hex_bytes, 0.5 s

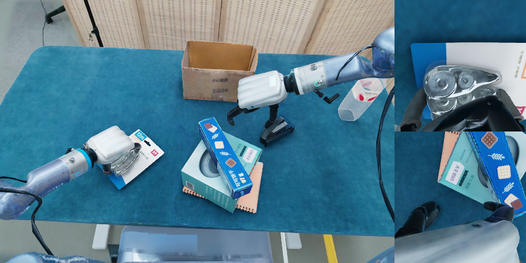R 136 525 379, -2 99 -16, -100 -1 7, 73, tips 10 83 128, 3 142 142, -8 83 87, -26 81 81, -40 82 67. L -209 666 345, 13 98 -12, 70 0 72, 82, tips 19 84 124, 32 154 135, 33 87 88, 41 86 64, 54 83 51. Camera 697, 1 83 56, 100 -1 0

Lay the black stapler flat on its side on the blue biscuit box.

5D85AE8BE7267E6C243347FF7E581780381A7FE8008008008008008008008008007D97FC75080C7FA7FFA1B800800800800800800800800800800800800800800800
